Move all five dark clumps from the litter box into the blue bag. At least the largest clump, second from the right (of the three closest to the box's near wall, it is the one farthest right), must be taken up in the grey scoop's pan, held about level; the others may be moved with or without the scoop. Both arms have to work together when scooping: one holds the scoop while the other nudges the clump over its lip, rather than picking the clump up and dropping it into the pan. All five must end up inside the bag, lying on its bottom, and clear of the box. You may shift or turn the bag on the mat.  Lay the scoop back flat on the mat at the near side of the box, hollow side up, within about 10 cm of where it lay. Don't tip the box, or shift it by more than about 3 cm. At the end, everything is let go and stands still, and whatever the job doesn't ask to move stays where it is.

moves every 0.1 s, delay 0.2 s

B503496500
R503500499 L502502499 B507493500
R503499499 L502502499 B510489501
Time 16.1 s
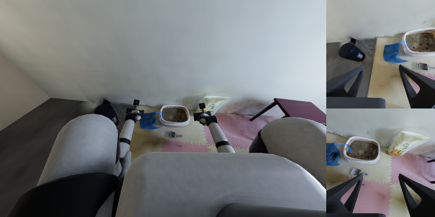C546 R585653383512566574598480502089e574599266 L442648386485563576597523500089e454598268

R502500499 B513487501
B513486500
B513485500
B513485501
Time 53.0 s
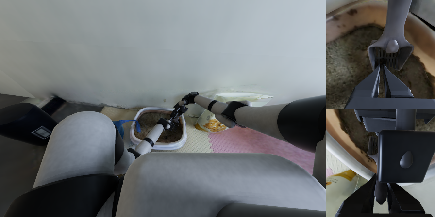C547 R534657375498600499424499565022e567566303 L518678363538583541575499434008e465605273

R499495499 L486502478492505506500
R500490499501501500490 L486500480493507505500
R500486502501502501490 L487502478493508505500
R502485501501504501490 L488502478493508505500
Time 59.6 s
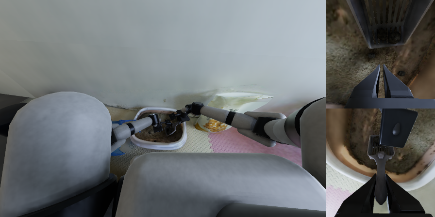C547 R531654355483599501472495596022e590569288 L491678349516599502518499402008e442583287

R496504495499514500490 L494503512500508504500
R494503496500512500490 L496504512500508504500
R491505498500507501490 L498506508500506503500
R491507500500503501490 L501506505501503501500
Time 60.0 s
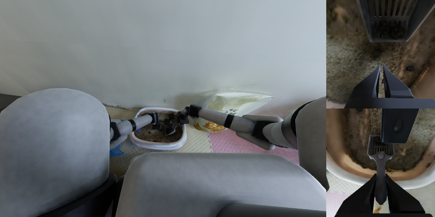C547 R531656352484599502493497600022e589572287 L488680354510599500505499400008e445581291

R495508502 L502507503501502501500
R498508503501502500490 L500507504
R500507503 L501506504501502500500
R499505503 L501504504
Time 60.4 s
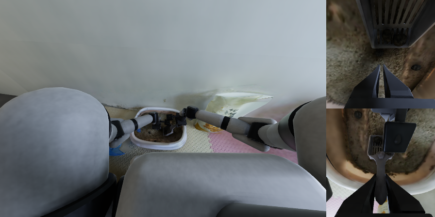C547 R527658350483598502497498600022e587575287 L488682355507600500500500400008e448581292

R500505504 L500504502
R500506505 L501505502
R501505504 L501505502
R501501504 L502503502
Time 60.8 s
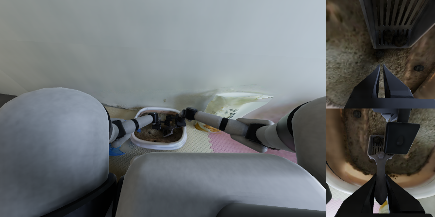C547 R527660350483598502498498600022e586576286 L487683356508600500498500400008e449581293

R502500504 L501501503
R502500504 L501501503
R502500505 L500500503
R502500505 L501500503
R502500504 L501501503
R501500503 L500501502
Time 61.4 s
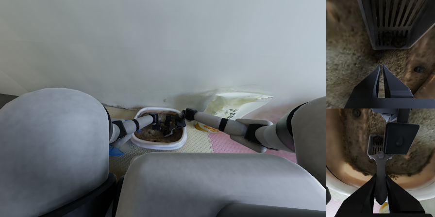C547 R527662350483599502498498600022e586577286 L488684356508600499498499400008e450581293

hold
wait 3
R500502500 L504502500500500498500
R500503500 L508503501499500496500
R500502500 L510504501
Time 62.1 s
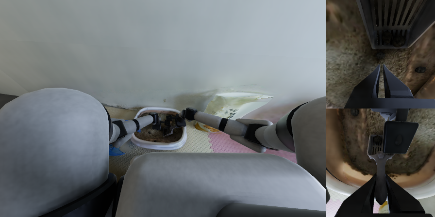C547 R527661350483599503499497600022e586577286 L488684356508600500498500400008e451582293

R500502500 L511503499
R500502499 L513502498
R500502499 L511503499
R500502499 L508503499
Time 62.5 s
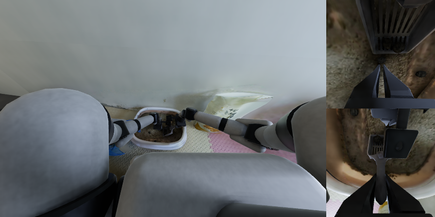C547 R527661351483599503498497600022e586577286 L492685357512599500498500400008e452582293

R500502499 L509503498
R500502499 L512503498
R500502499 L514504498
R500502499 L516503498
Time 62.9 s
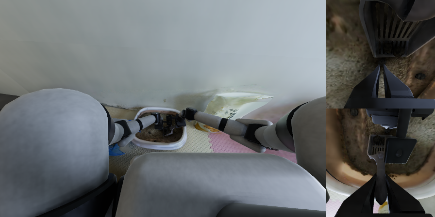C547 R527661351483599503499497600022e586577286 L493685357511599500499500400009e454583293

L517503497501501497500
L518502498501501492500
L518501497501501489500
L520499497501501485500
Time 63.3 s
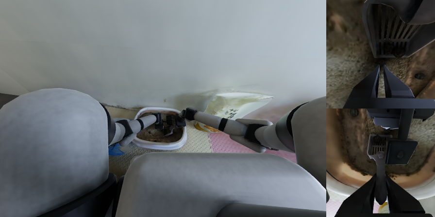C547 R527662351483599503499497600022e586577286 L493685357509600499500499400010e455582294

L516498495499501485500
R498501499 L517500495499500484500
R498501500 L517501496499500485500
R498501500 L517502495499501486500
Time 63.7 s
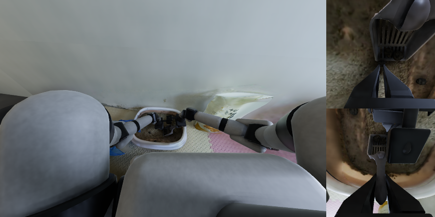C547 R528662351483599503499497600022e586577286 L497684358527596500499501400009e451584292

R498501499 L517502494499501488500
R498501499 L515501493499501492500
R498501500 L513501493499500495500
R497501500 L511495493499501496500
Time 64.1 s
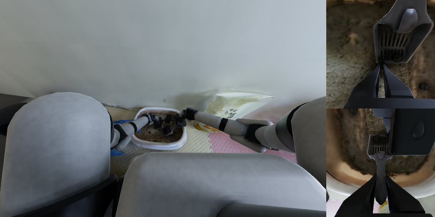C547 R528662351484599503499496600022e586577286 L498683359540591501500501400009e449586290

R497501499 L507490493498501498500
L487491497499500506500
L472495499499500513500
R502498499500501504490 L466491495498501512500
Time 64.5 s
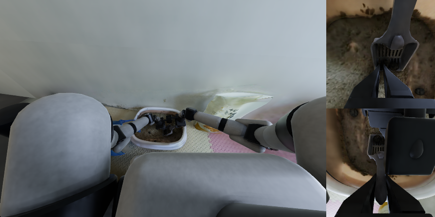C547 R527662351483598503499497600022e586577286 L502681356544590500499501400009e447585289

R503495497500501509490 L466487490497502508500
R505497497500501508490 L473492490497501505500
R506497495500501510490 L472494485496501505500
R502494492499501516490 L475491479494503505500
